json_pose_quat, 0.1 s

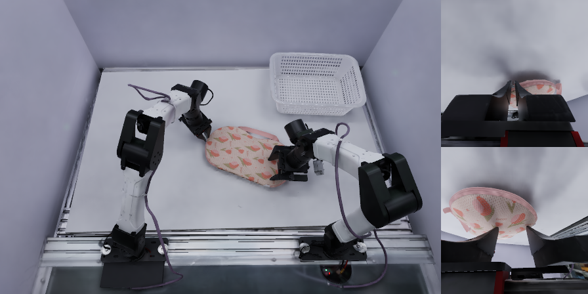R 255 -143 52, 10 21 -97, -99 -1 -10, 68. L 401 97 30, 13 -11 -99, 60 -78 16, 11. Camera -167 42 954, 49 0 -87, -1 -100 0
{"right": {"position": [0.255, -0.143, 0.052], "rotation": [0.109, -0.709, 0.696, 0.037], "gripper": 0.068}, "left": {"position": [0.401, 0.097, 0.030], "rotation": [0.071, 0.943, 0.323, 0.042], "gripper": 0.011}}

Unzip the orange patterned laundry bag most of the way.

{"right": {"position": [0.237, -0.158, 0.035], "rotation": [0.052, -0.711, 0.700, 0.037]}, "left": {"position": [0.382, 0.113, 0.033], "rotation": [0.049, 0.919, 0.389, 0.035], "gripper": 0.000}}
